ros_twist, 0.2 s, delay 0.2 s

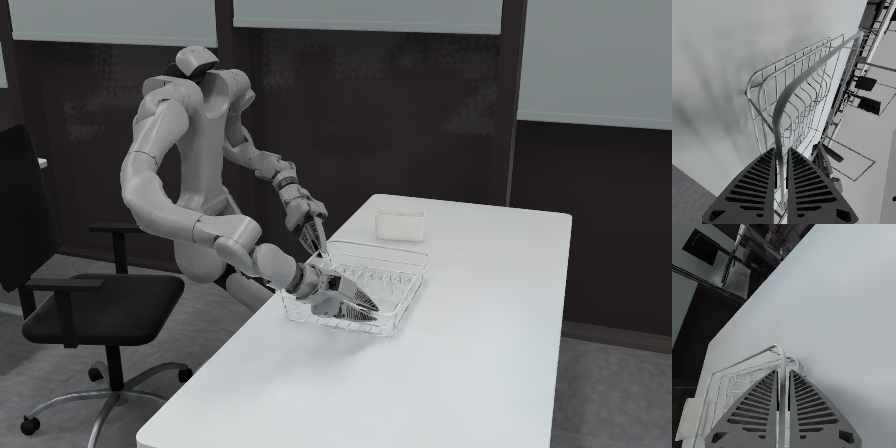R 590 -308 78, 50 65 -57, 0 -66 -75, 14. L 352 -13 83, 63 -62 -47, 60 0 80, 14. Camera 995 -1671 813, -32 88 -34, 94 34 0

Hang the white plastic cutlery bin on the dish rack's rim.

right_twist: {linear: {x: -0.002, y: 0.002, z: 0.000}, angular: {x: 0.00, y: 0.00, z: 0.00}}
right_gripper: {position: 0.038}
left_twist: {linear: {x: -0.001, y: -0.001, z: -0.002}, angular: {x: 0.01, y: 0.03, z: 0.00}}
left_gripper: {position: 0.038}
